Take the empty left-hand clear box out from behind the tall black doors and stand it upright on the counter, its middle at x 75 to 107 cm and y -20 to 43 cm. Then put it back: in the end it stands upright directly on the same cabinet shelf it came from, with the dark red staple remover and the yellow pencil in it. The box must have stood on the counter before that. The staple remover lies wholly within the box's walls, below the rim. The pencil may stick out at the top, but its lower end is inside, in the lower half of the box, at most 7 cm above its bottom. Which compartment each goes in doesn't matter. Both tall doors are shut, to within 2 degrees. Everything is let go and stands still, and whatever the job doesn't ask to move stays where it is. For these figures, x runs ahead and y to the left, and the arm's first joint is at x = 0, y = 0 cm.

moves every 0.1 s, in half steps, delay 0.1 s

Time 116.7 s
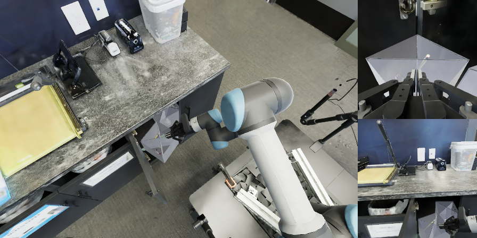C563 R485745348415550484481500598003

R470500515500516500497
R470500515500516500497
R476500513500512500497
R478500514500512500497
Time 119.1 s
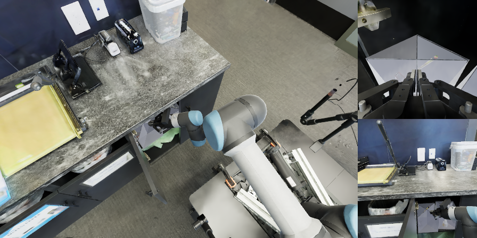C563 R460746367414550512514500599003

R484504518
R486502517
R487502515
R483502520
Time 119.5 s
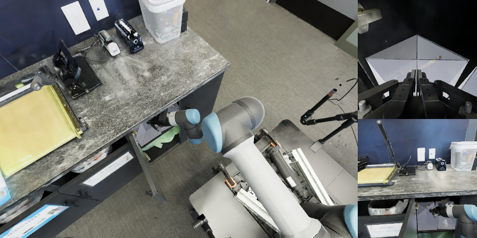C563 R457746371414550513515500599003

R486504517500502500497
R490502515
R495504507
R499506502
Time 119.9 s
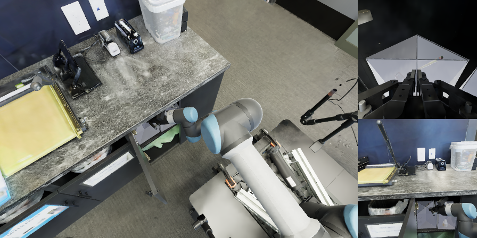C563 R455747373414550514516500599003

R500508500
R499508502
R499506502
R500506500
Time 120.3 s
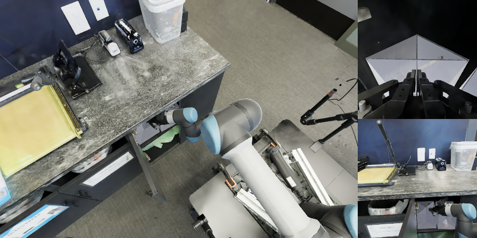C563 R454748373414550514516500599003

R500504500
R500504500
R501504498500500500517
R503502500500500500517
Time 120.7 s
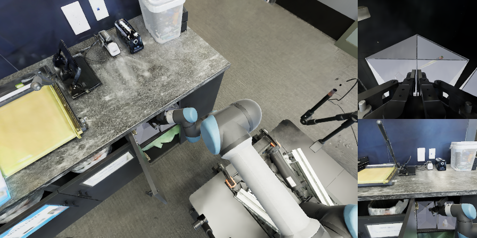C563 R454748374414550514516500599003

R508492499498500499517
R514480498498500499506
R511480498
R510474503
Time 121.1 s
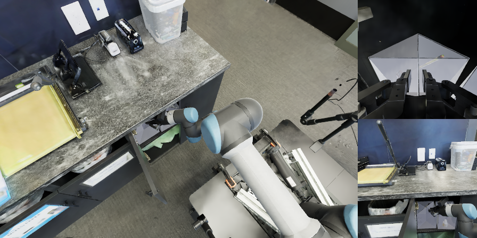C563 R456747373415550514516501599020

R511470505
R511470505
R505480506
R500486507
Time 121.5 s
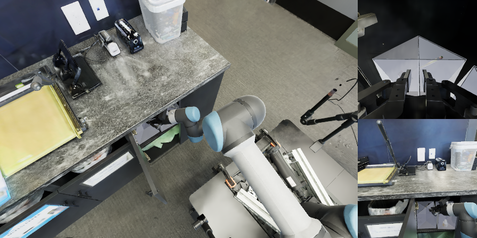C563 R457745372415551513516501599020

R500486507
R500488507
R500488507
R501490506
R499492504
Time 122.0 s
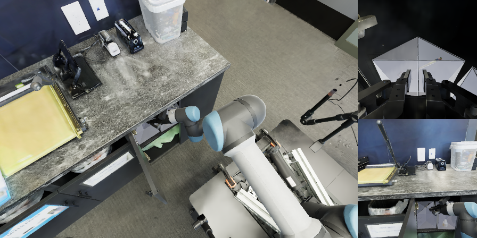C563 R457744372415550514516500599020

R500496503
hold
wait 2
R510500490499502502500
R532498462
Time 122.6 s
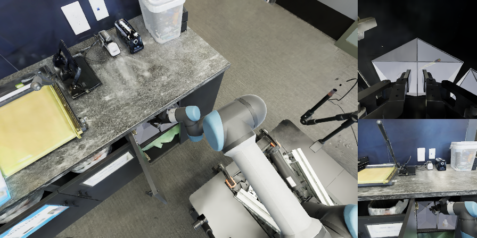C563 R458743373414550514516500599020

R561492425500504503500
R583482397502506504500
R590472385502506504500
R581468396500506503500
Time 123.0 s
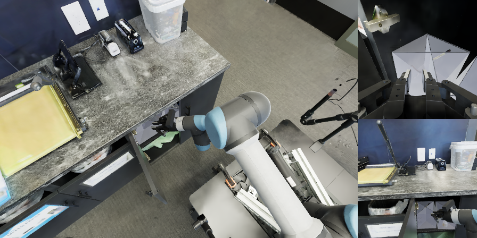C563 R469741359414548516519500598020

R557472427
R526486467
R506496492
hold
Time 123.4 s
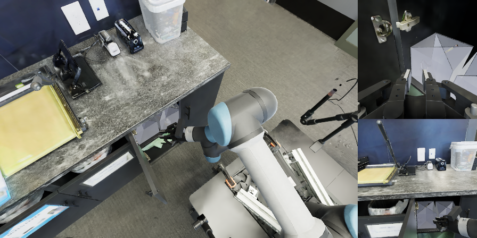C563 R478737347414547518521500598020

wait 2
R496498499497502500500
R486488495492504494500
R471474489484510488500
R458456480477514481500
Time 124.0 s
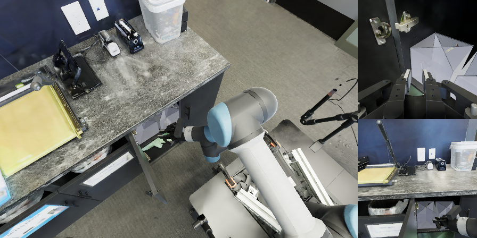C563 R476736347415549518523503597020

R451444465473520476500
R452432446470522469500
R459424427471526465500
R473418410473528461500
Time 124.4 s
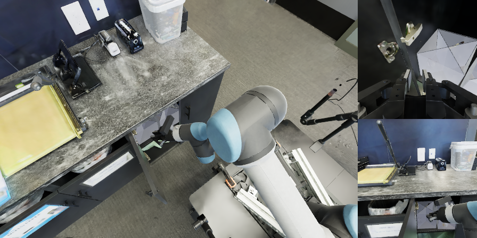C563 R468726340427566518536514592020

R491414395479528461500
R511410385483528461500
R529410383488528462500
R543414388494526464500
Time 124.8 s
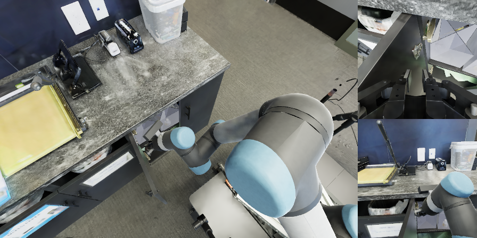C563 R467710322449584520555514582020

R550424398499522467500
R550434413501518474500
R544450435502512480500
R529468459502508487500
